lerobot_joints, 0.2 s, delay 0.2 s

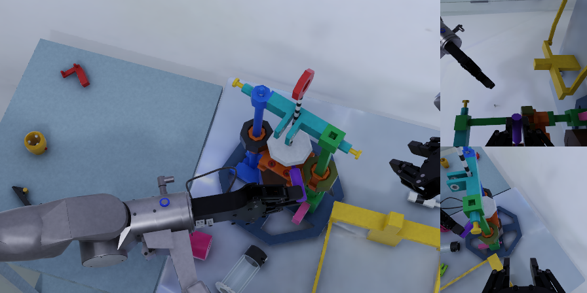R joints 116 60 -122 -96 77 28 32, 506 -158 212, 35 62 -71, 87 -49 0, 29. L joints -61 49 100 -100 30 -2 26, 438 -31 149, 45 -89 -1, 0 1 -100, 13. Camera 104 -29 1031, 39 12 -91, 29 -96 0
{"right_j1.pos": 116.1, "right_j2.pos": 59.8, "right_j3.pos": -121.7, "right_j4.pos": -96.4, "right_j5.pos": 77.3, "right_j6.pos": 27.9, "right_j7.pos": 32.4, "right_grip.pos": 41, "left_j1.pos": -61.2, "left_j2.pos": 48.6, "left_j3.pos": 99.9, "left_j4.pos": -100.4, "left_j5.pos": 29.5, "left_j6.pos": -2.1, "left_j7.pos": 26.1, "left_grip.pos": 19}

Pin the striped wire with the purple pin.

{"right_j1.pos": 116.1, "right_j2.pos": 59.8, "right_j3.pos": -121.7, "right_j4.pos": -96.4, "right_j5.pos": 77.3, "right_j6.pos": 27.9, "right_j7.pos": 32.4, "right_grip.pos": 42, "left_j1.pos": -61.8, "left_j2.pos": 48.4, "left_j3.pos": 99.5, "left_j4.pos": -98.0, "left_j5.pos": 29.0, "left_j6.pos": -4.4, "left_j7.pos": 26.7, "left_grip.pos": 0}
